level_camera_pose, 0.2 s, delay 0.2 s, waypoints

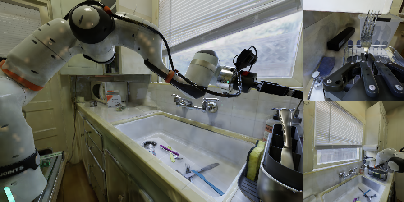R 427 49 353, 65 24 -72, -74 -3 -67, 9. Camera 494, 0 18 98, 100 0 0
R607512338565524428426497433009

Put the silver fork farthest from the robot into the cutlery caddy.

R608527340567523429427500431000
